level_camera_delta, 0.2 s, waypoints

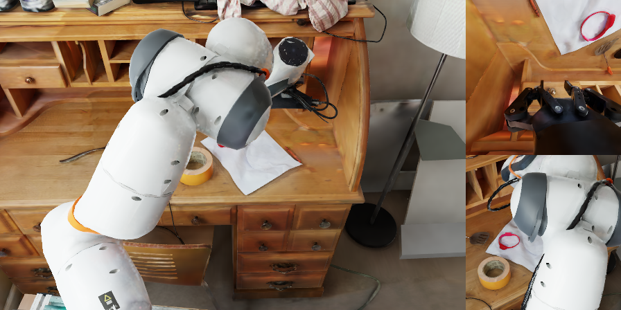R 132 760 992, -1 77 64, -100 -1 0, 53. Camera 957, 0 73 68, 100 0 0

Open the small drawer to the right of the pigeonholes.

R502498507501497500501
